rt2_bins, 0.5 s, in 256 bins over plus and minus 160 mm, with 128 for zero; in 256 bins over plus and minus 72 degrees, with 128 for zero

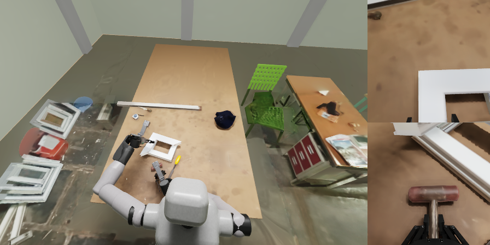R 340 233 26, 60 35 -71, 51 -86 1, 15. L 562 346 122, 52 -14 -84, -27 -96 -1, 69. Camera -84 29 1221, 62 3 -79, 8 -100 2

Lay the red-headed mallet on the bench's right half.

0 128 128 165 128 128 128 255 128 128 128 128 128 128 0
